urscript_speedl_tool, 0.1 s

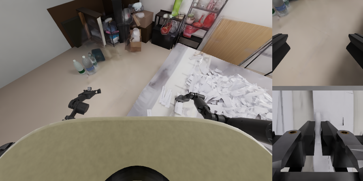R 482 967 460, 13 94 31, 92 0 -38, 8. L -406 761 484, -1 67 74, 100 0 1, 78. Base. Camera 1046, 0 85 53, 100 0 0

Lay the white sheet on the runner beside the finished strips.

speedl(in_tool([0.017, -0.041, 0.024, 0.05, 0.12, 0.02]), a=5) # right
rq_move(255) # right
speedl(in_tool([0.000, 0.000, 0.000, 0.00, 0.00, 0.00]), a=5) # left
rq_move(0) # left
set_base([0.000, 0.000, 0.00])
